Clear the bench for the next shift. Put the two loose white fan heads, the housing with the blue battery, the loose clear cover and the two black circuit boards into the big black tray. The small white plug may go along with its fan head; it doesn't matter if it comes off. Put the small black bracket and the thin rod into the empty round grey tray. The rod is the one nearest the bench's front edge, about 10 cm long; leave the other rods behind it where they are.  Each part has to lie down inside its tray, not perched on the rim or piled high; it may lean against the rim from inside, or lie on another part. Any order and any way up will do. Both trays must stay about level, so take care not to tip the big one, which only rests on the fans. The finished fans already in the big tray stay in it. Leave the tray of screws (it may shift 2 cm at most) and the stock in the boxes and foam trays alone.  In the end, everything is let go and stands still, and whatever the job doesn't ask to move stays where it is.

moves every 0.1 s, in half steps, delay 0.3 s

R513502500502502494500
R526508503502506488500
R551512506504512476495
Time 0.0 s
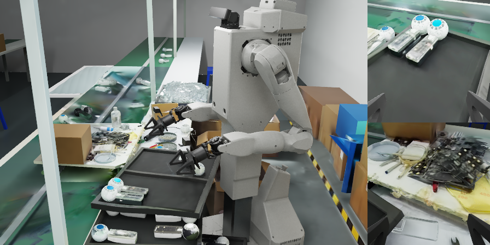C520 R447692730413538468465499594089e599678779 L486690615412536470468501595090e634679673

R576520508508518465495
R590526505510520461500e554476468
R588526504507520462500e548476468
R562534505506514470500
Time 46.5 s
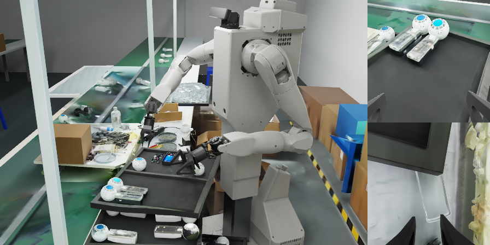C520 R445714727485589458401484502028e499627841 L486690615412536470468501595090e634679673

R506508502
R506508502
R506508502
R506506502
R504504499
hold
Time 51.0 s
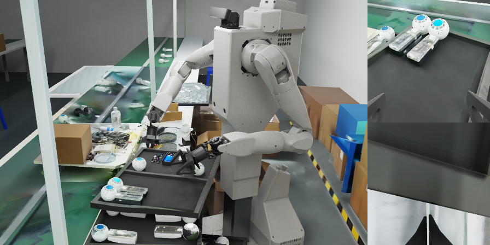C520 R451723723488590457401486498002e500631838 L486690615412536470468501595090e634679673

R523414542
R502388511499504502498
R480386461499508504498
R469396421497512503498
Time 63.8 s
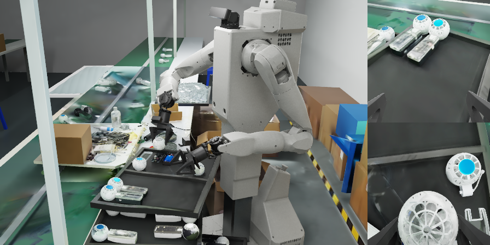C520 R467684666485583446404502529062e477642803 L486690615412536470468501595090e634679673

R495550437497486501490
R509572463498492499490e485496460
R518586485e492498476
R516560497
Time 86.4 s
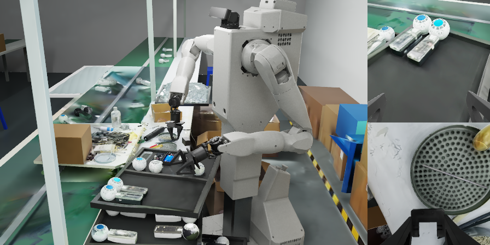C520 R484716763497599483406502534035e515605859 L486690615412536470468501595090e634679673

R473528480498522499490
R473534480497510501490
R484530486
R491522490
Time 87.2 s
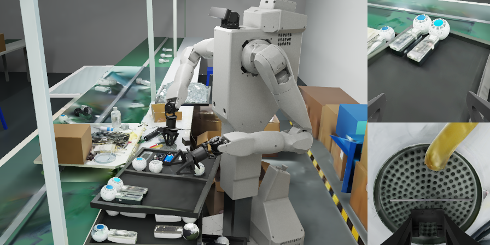C520 R477724760492599485418502557035e514615855 L486690615412536470468501595090e634679673

R498498495500500500510
R498498495
R497498497
hold
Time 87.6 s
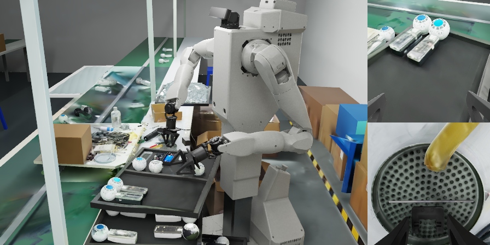C520 R477724759493599485418503557044e514615855 L486690615412536470468501595090e634679673

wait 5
R500490500
R500480500
R502458511499500502505
R503438522499500502505
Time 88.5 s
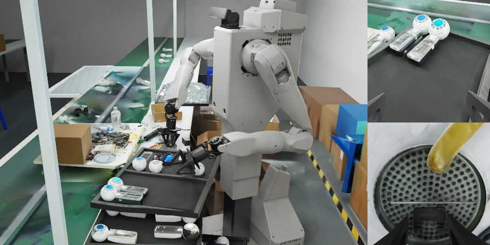C520 R477725759493599485418503558044e514614855 L486690615412536470468501595090e634679673

R502434547501500503509
R502440558501500503506
R509444563502500501508
R512446562502500501506
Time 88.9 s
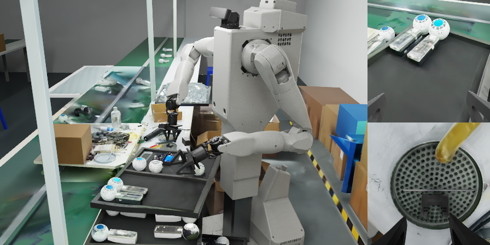C520 R479715761494598484418504557051e515606858 L486690615412536470468501595090e634679673

R512450560502500501508
R512452562502500501505
R513462553
R510468544
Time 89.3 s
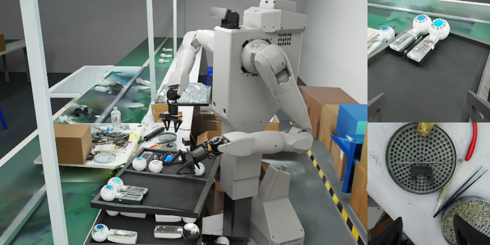C520 R480704772493598483418504557060e518587862 L486690615412536470468501595090e634679673

R504484523
R503494510
R504500499
R503500497
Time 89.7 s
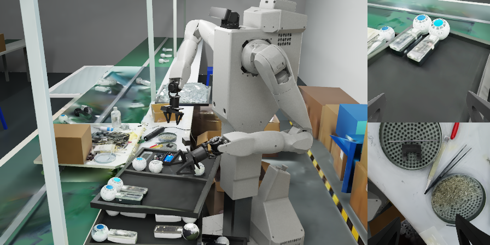C520 R482698781492599485418502558062e521574863 L486690615412536470468501595090e634679673

hold
hold
hold
hold
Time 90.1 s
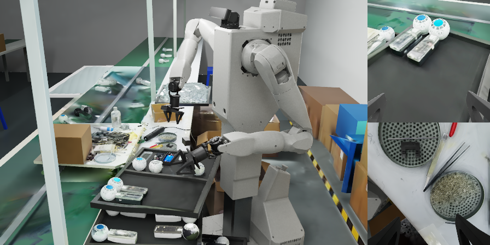C520 R482698781492599485418502558062e521573863 L486690615412536470468501595090e634679673

hold
hold
hold
hold
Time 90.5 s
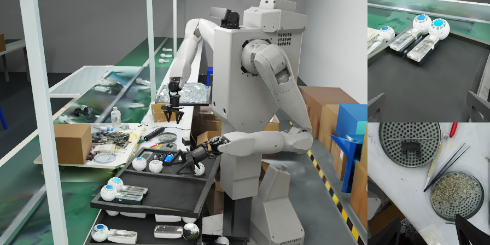C520 R482698781492599485418502558062e521573863 L486690615412536470468501595090e634679673

hold
hold
hold
hold
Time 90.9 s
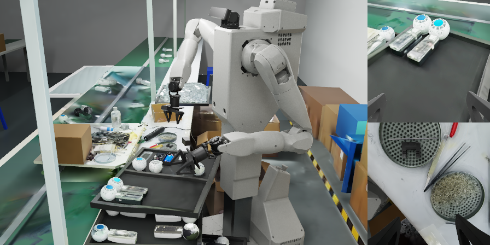C520 R482698781492599485418503558062e521573863 L486690615412536470468501595090e634679673

done
